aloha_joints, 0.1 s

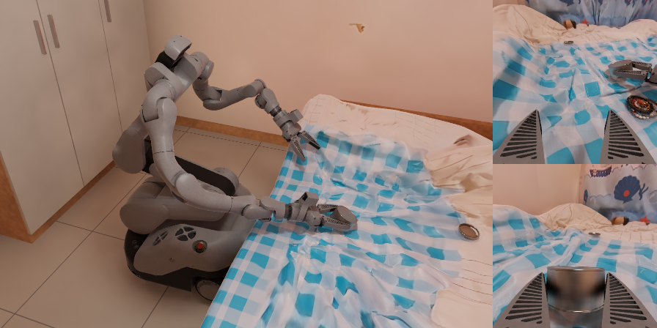R joints -27 -34 -51 -74 44 5 -2, 720 -78 55, 86 43 -27, 45 -90 -1, 106. L joints 66 32 -14 -139 -40 69 -3, 526 228 140, 75 -28 -60, -34 -94 0, 119. Base. Camera 756 -1528 1274, -24 79 -56, 96 30 0
[1.150, 0.564, -0.241, -2.433, -0.695, 1.199, -0.046, 0.99, -0.465, -0.601, -0.883, -1.292, 0.767, 0.092, -0.043, 0.88, 0.000, 0.000, 0.000]

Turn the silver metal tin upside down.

[1.150, 0.564, -0.241, -2.433, -0.695, 1.199, -0.046, 0.99, -0.467, -0.603, -0.884, -1.295, 0.768, 0.089, -0.042, 0.86, 0.000, 0.000, 0.000]
